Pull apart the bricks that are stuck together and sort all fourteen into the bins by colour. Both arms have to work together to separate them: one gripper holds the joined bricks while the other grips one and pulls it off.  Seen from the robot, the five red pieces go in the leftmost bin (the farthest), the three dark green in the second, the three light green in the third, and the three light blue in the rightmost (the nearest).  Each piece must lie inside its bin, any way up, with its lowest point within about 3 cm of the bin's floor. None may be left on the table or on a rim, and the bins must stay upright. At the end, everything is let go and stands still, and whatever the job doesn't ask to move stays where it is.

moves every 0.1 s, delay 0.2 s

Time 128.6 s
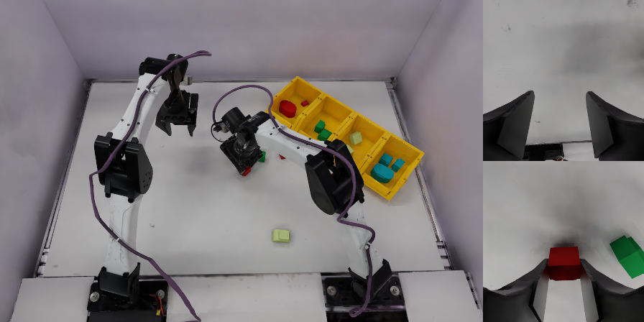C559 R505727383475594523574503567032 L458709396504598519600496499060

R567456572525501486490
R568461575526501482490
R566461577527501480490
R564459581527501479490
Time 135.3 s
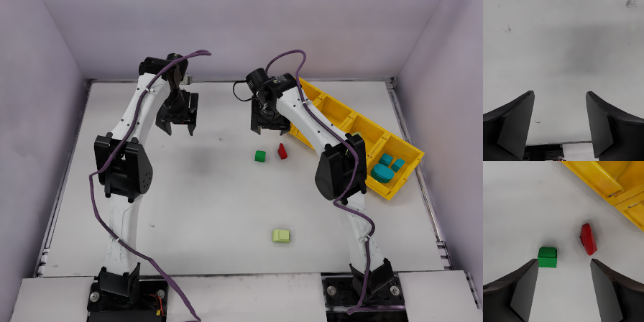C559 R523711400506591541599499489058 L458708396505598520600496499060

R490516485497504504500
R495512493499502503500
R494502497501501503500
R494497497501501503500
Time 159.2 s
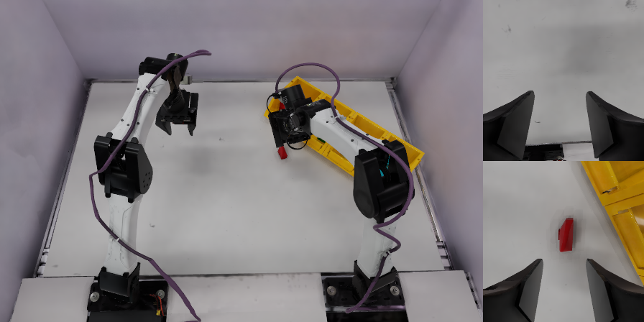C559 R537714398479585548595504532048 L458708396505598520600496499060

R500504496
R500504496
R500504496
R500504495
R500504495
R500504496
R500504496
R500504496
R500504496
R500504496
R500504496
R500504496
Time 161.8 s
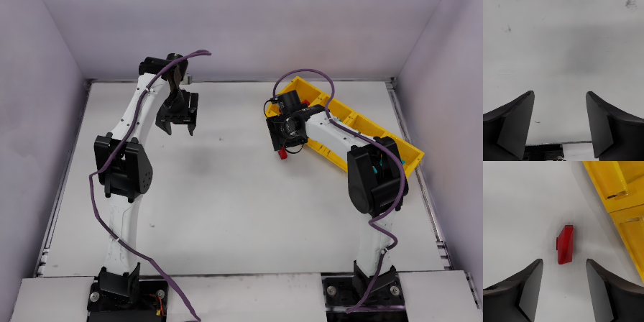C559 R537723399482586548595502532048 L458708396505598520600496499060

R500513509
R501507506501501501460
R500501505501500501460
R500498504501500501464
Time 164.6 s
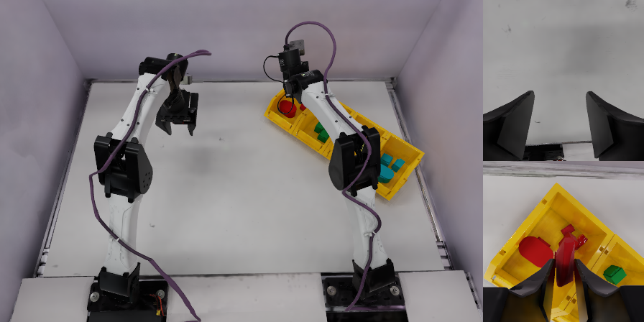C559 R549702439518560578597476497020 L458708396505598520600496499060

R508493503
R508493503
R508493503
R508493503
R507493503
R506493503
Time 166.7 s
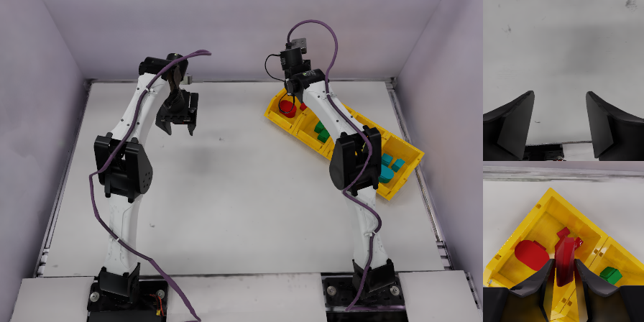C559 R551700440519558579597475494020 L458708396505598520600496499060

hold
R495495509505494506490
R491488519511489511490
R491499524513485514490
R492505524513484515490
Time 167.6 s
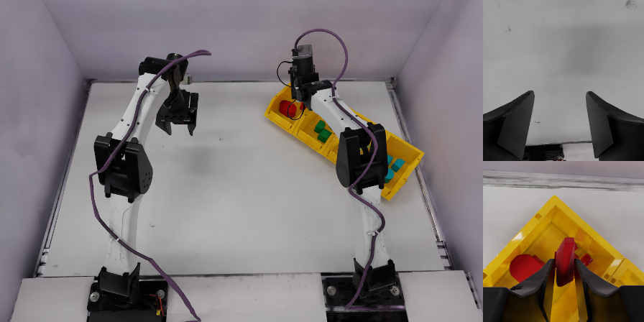C559 R554710447505554584599486503020 L458708396505598520600496499060

R489527511500495503490
R491517509501496503490
R492501509503496503514
R492492508504497503511
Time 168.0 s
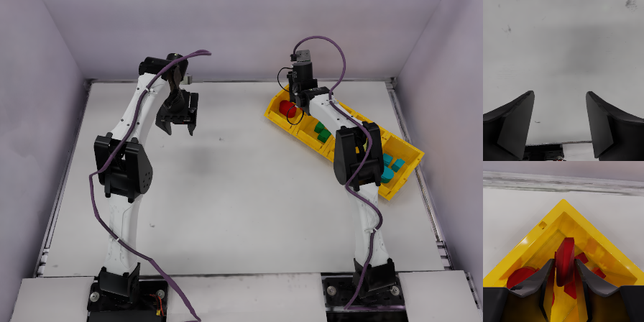C559 R553720450502555584599488505020 L458708396505598520600496499060

R492477499503497503510
R493467489501497502500
R494456478500499502500
R494442468499500501500
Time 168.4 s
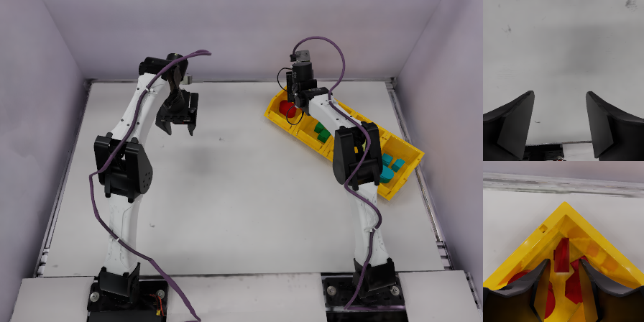C559 R553719451502554584599488505031 L458708396505598520600496499060

R496434458499503498500
R499434451497507496500
R499451447495508494530
R499469446493508493530
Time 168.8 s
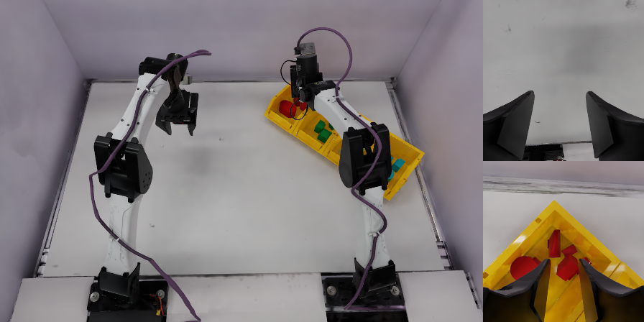C559 R555702444506553585599486502031 L458708396505598520600496499060

R500488451492507493521
R503498458492506493500
R503501468494505495500
R502501474496504496500
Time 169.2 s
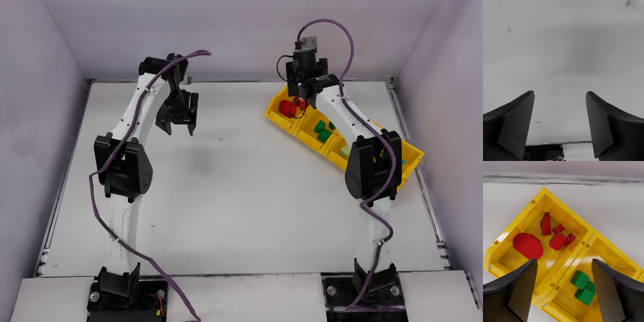C559 R554693433514555582598479497060 L458708396505598520600496499060

R499497480498502499500
R497494484
R495492488
R494491489
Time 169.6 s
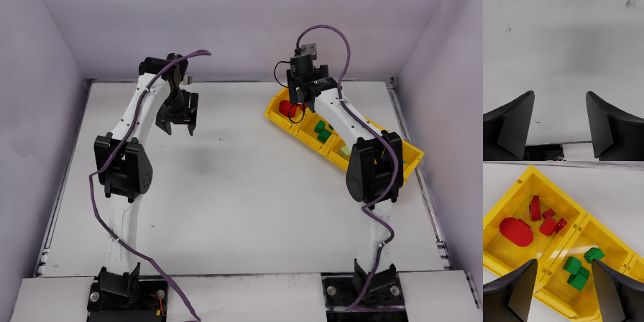C559 R556695429520558579596474494060 L458708396505598520600496499060

R494492489
R494492489
R494493489
R494493489
R494493491
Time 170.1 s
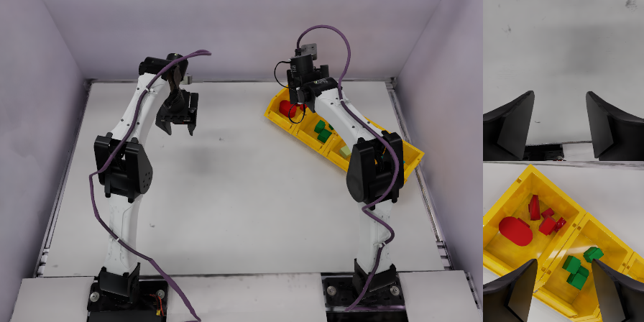C559 R556695428521558579596474494060 L458708396505598520600496499060

R495495493
R496497493
R496497493
R496497493
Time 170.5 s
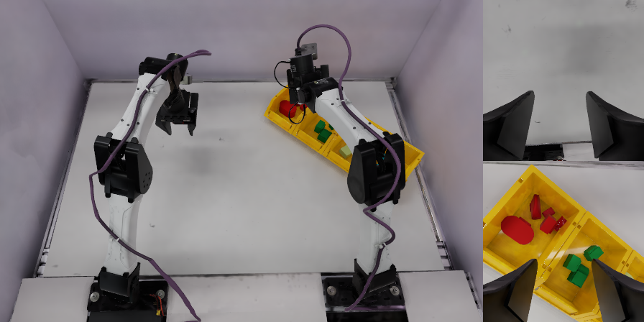C559 R556694428520558579597475494060 L458708396505598520600496499060

R496497493
R496497493
R496497494
R497497496
R499499498
hold
R501503500
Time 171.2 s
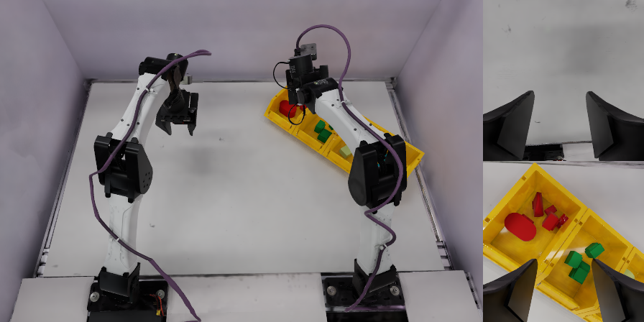C559 R555692426519558579597475494060 L458708396505598520600496499060

R501503500
R501502500
R501502500
R501502501
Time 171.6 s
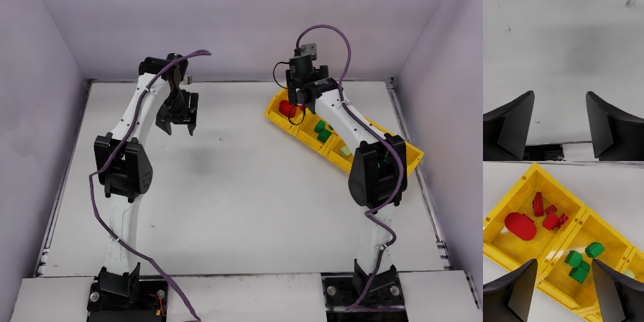C559 R555693426519558579597475494060 L458708396505598520600496499060

R501502501
hold
hold
R501502501
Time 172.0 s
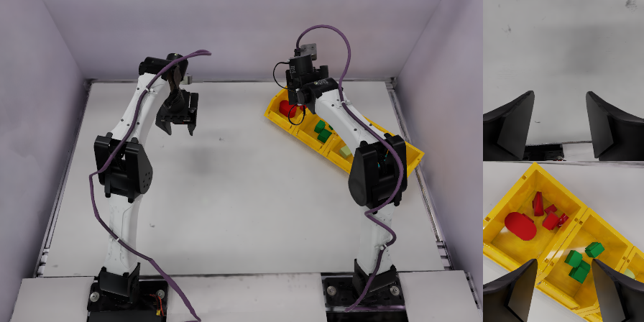C559 R555693426519558579597475494060 L458708396505598520600496499060

R501502501
hold
hold
hold
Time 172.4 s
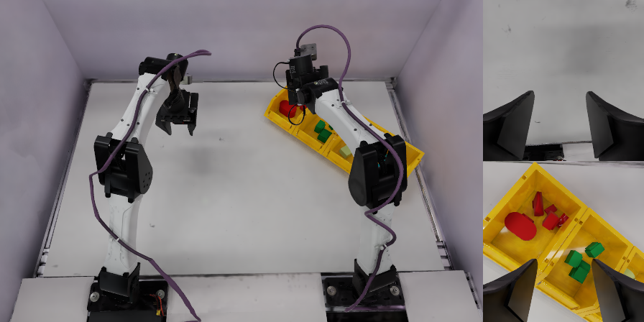C559 R555693426519558579597475494060 L458708396505598520600496499060

done
